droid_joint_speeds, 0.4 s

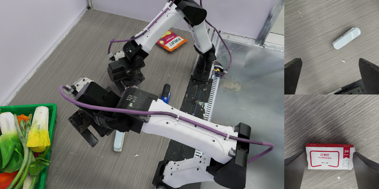R joints 47 116 79 -49 27 79, 291 -58 20, 37 -26 -89, -54 -84 2, 70. L joints 0 59 68 -61 18 14, 239 262 242, 58 -31 -75, -38 -92 9, 86. Camera 4 561 868, 20 -57 -80, -94 -34 0

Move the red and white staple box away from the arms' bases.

[-0.03, 0.06, 0.32, -0.24, -0.02, -0.06, 0.23, 0.00, 0.00, 0.00, 0.00, 0.00, 0.00, 0.00]
